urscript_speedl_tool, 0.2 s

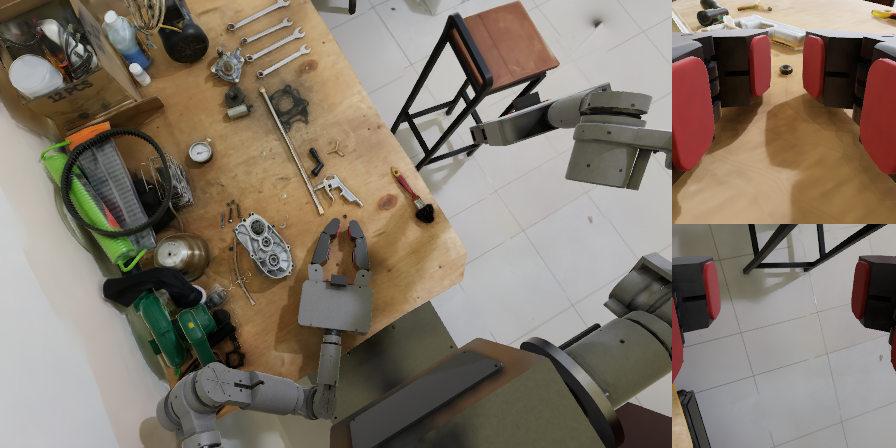R 397 829 389, 14 92 37, 94 -24 26, 106. L 30 1029 186, 11 26 96, 99 5 -13, 34. Camera 1056, 1 98 18, 100 -1 0

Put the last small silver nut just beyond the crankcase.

speedl(in_tool([0.000, 0.000, 0.000, 0.00, 0.00, 0.00]), a=5) # right
rq_move(0) # right
speedl(in_tool([-0.007, 0.007, 0.003, 0.00, -0.03, 0.00]), a=5) # left
rq_move(145) # left
